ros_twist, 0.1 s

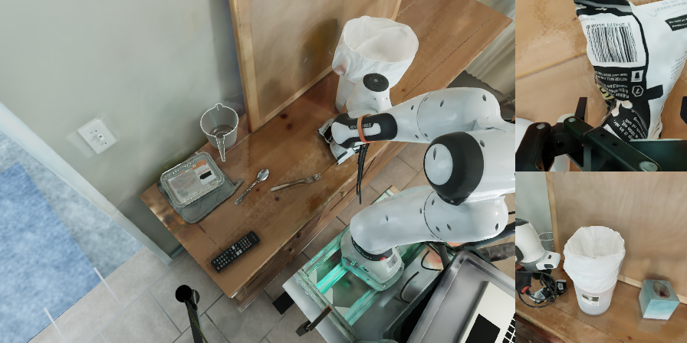R 331 -199 51, 13 -5 -99, 28 96 -1, 88. Camera 9 447 1073, 36 -28 -89, -64 -76 -2

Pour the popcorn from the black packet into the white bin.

twist: {linear: {x: 0.000, y: 0.000, z: -0.028}, angular: {x: 0.00, y: 0.00, z: 0.00}}
gripper: {position: 0.088}
